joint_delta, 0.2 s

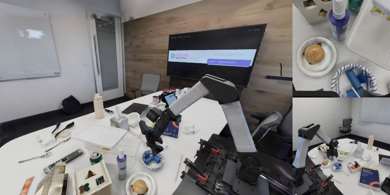R joints 10 118 68 -17 -20 -42, 401 105 147, 30 41 -86, 83 -56 3, 74. Camera 87 534 648, 62 -71 -34, -75 -66 3

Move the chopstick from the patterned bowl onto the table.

R450541553417463351501
